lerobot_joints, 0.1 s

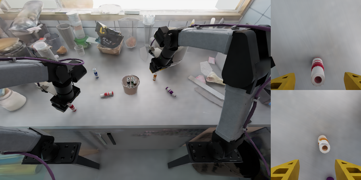R joints 26 116 96 -52 -2 -2, 410 -134 105, 26 17 -95, 48 -88 -2, 40. L joints -23 78 47 -61 -21 -95, 206 316 79, 12 35 -93, 95 -33 0, 56. Camera -87 -1 546, 62 -1 -79, -1 -100 1
{"right_j1.pos": 25.6, "right_j2.pos": 115.9, "right_j3.pos": 95.5, "right_j4.pos": -51.7, "right_j5.pos": -2.2, "right_j6.pos": -2.4, "right_grip.pos": 43, "left_j1.pos": -23.5, "left_j2.pos": 77.7, "left_j3.pos": 46.8, "left_j4.pos": -60.9, "left_j5.pos": -21.5, "left_j6.pos": -94.8, "left_grip.pos": 60}

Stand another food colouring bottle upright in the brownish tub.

{"right_j1.pos": 25.2, "right_j2.pos": 112.8, "right_j3.pos": 93.5, "right_j4.pos": -48.7, "right_j5.pos": 0.0, "right_j6.pos": 0.1, "right_grip.pos": 44, "left_j1.pos": -23.5, "left_j2.pos": 77.9, "left_j3.pos": 46.8, "left_j4.pos": -61.0, "left_j5.pos": -21.7, "left_j6.pos": -95.1, "left_grip.pos": 60}
